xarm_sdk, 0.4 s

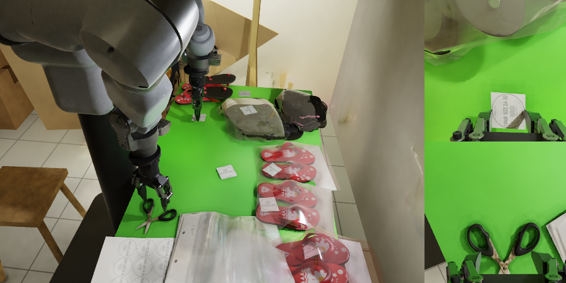R 182 -186 47, 0 0 -100, 93 -36 0, 66. L 228 236 48, -1 0 -100, 7 -100 0, 43. Camera 417 -737 748, -11 76 -64, 99 14 0
right.set_servo_cartesian([181.9, -185.9, 47.3, -180.0, 0.1, 68.6])
right.set_gripper_position(626)
left.set_servo_cartesian([227.8, 236.4, 47.9, -179.7, 0.4, 4.2])
left.set_gripper_position(410)

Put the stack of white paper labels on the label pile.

right.set_servo_cartesian([181.8, -185.8, 47.3, -180.0, 0.2, 68.6])
right.set_gripper_position(632)
left.set_servo_cartesian([268.5, 149.5, 68.8, -180.1, 0.3, 13.4])
left.set_gripper_position(383)
